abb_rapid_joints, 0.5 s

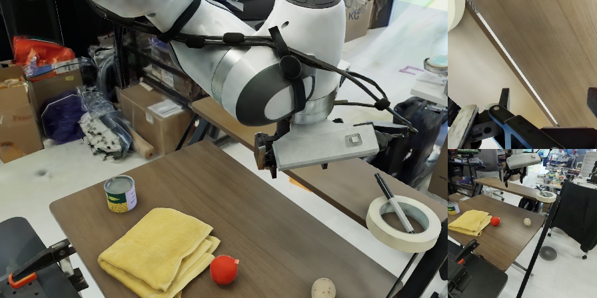R joints -30 39 27 -103 -9 153 -63, 719 -36 196, 26 17 -95, -84 53 -14, 84. Camera 252 -408 638, 52 64 -56, 78 -63 0
MoveAbsJ [-29.9,39.4,26.7,-102.9,-8.7,153.3,-62.8], vmax, fine, tool0;
g_MoveTo 84.4;

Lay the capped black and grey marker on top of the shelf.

MoveAbsJ [-35.0,47.3,30.6,-88.5,-7.0,145.6,-74.6], vmax, fine, tool0;
g_MoveTo 69.6;
